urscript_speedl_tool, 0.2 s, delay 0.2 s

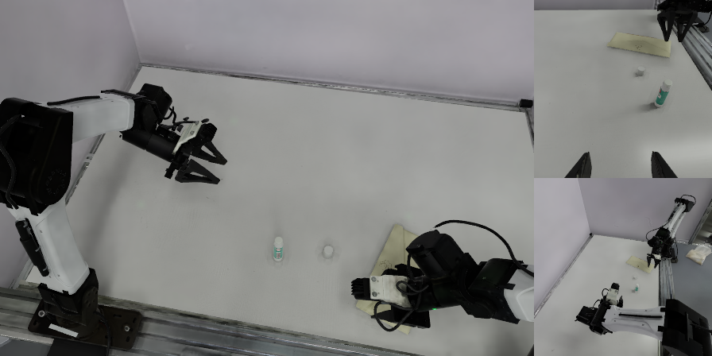R 205 808 304, -57 81 16, -5 15 -99, 45. L -106 711 548, 87 44 -22, -25 0 -97, 47. Camera 863, 0 80 59, 100 0 0

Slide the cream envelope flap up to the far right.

speedl(in_tool([0.013, -0.003, 0.014, -0.01, 0.00, -0.02]), a=5) # right
rq_move(128) # right
speedl(in_tool([0.000, 0.000, 0.000, 0.00, 0.00, 0.00]), a=5) # left
rq_move(123) # left
